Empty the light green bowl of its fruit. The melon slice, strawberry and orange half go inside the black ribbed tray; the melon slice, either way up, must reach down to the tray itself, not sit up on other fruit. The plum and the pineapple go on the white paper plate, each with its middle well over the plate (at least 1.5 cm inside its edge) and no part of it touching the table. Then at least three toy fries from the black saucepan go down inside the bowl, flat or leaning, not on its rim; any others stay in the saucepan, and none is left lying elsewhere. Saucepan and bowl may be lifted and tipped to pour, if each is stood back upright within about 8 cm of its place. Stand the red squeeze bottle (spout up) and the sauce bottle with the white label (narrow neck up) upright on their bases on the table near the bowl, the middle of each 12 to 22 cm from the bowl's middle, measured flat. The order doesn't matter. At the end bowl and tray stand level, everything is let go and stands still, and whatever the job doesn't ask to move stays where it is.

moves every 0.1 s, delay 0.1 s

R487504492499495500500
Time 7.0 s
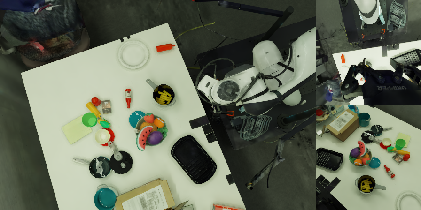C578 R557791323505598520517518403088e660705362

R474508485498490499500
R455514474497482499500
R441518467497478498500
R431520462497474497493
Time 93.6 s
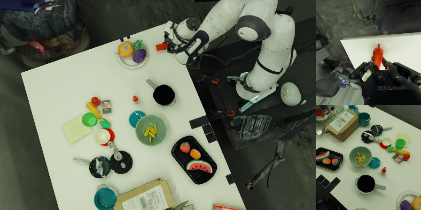C578 R505857416465593513522521405034e585711380

R501500498
hold
hold
hold
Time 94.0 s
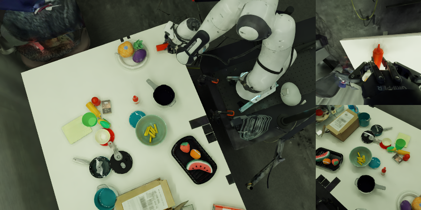C578 R506857415465593512522521405034e586711380

hold
R500484500
R500467499
R502448492497504497490
R506434484495507495490
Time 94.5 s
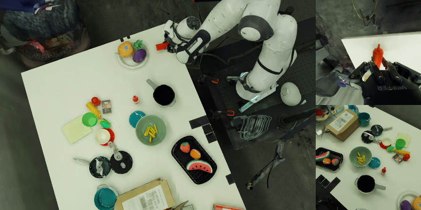C578 R505852415466593512522520405034e590708376

R511433467489514490490
R514437453485520487490
R519451438481526483490
R519462432478530481490
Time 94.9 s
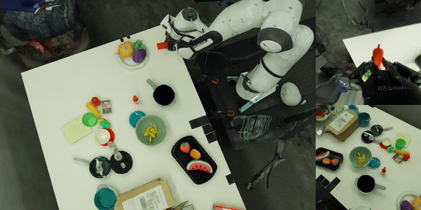C578 R509834404480598502509504400034e602700363

R518472427475533479490
R514476424473535478490
R511480421471536478490
R508482418470536478490
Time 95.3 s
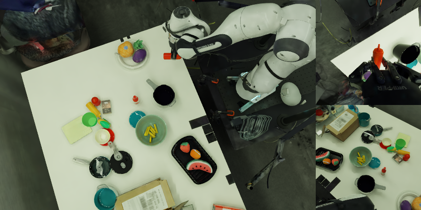C578 R517827385499599484479484403034e610698356

R506485417470536478490
R505488416470536477490
R505491416470536477490
R504495416470536476490
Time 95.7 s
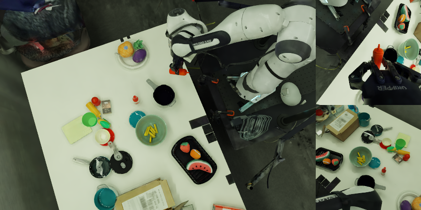C578 R524822358511586451439467428034e610698355

R505501417470536476490
R507505417470536475490
R508508418470536474490
R509509418470536474490
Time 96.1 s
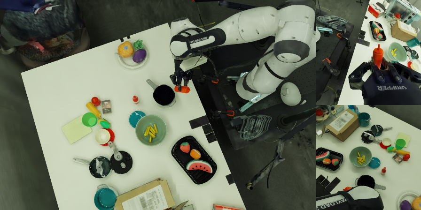C578 R528822333507565424412469465034e608698356

R509511421471536474490
R509513423472535475490
R508524431476531477490
R507535438479527479490
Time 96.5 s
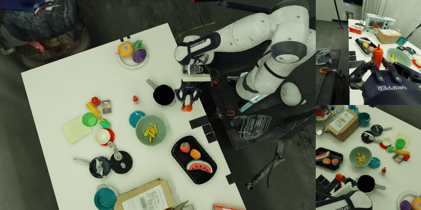C578 R533825313494543410401484499034e604699356

R502548455486518485490
R498558470493511491490
R493555484497507495490
R489548490499505497490
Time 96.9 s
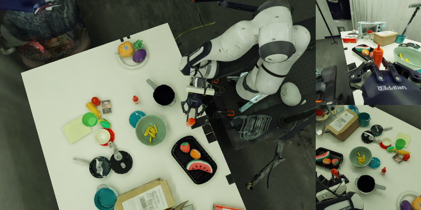C578 R538836298484530406401499517034e591703358

R487540493501504498490
R486535494502503498490
R487527496502502498490
R489521497502502499490
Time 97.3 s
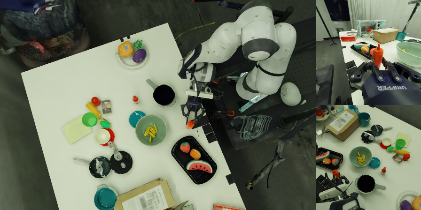C578 R537843296483528406402500518034e582708362

R489517498502502499490
R491515499503503499490
R491514500503503498490
R491513500503503498490
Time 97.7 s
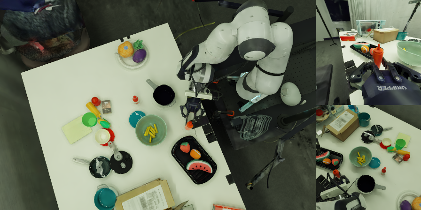C578 R536844296483529406402500518033e579710362

R493511500502502499490
R495508500
R497505501
R499503502
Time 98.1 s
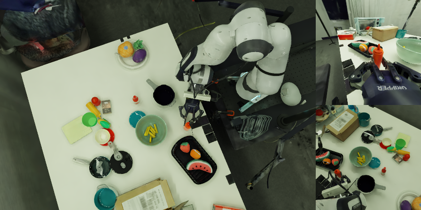C578 R535847296482530406402500519033e578711362

hold
hold
hold
R500498499
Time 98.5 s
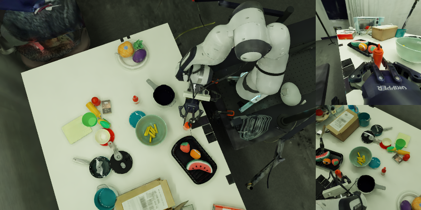C578 R534848296481531407402500520033e577712362

R501498499
R501498499
R501498499
R501498499
R501498499
R500498499500500500525
R500497500500500500525
R500497500500500500525
R500497500500500500516
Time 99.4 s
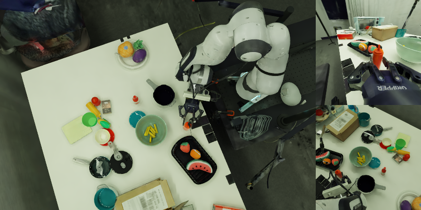C578 R534848296481531407402500520047e577712362

R501498500500500500506
R501498500
R502486503
R503475506
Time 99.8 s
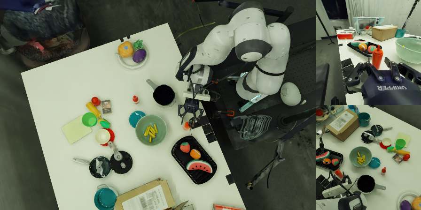C578 R534847296481531407402500520057e579710361

R503460509
R504449511
R506443511
R508441512
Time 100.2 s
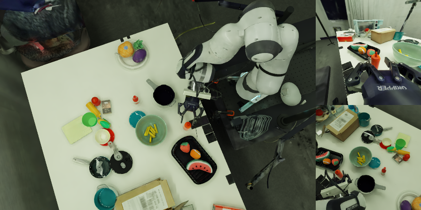C578 R533837297480530407402499521057e589705358

R510444510
R510448508
R510464507
R509479506
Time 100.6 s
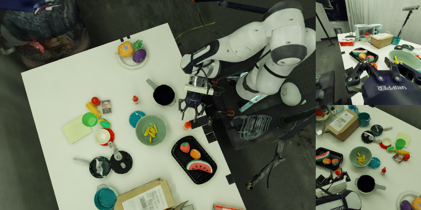C578 R533822299480530407402498521057e605699353

R508491505
R507497504499498497500
R505499503499498497500
R504499503499498497500
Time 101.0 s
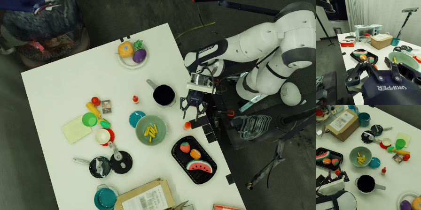C578 R535820299480531407402499520057e611697351

R502498504
R500498503
R498499502
R498499501
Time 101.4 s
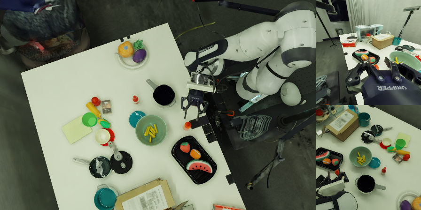C578 R536820300482531407402501520057e611697351

R498499500
R498500500
hold
hold
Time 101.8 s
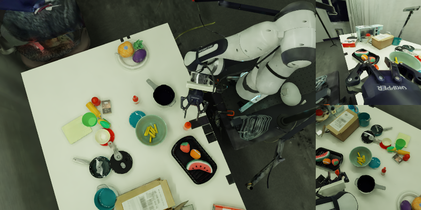C578 R535819300482531407402501520057e611697351

hold
hold
hold
hold
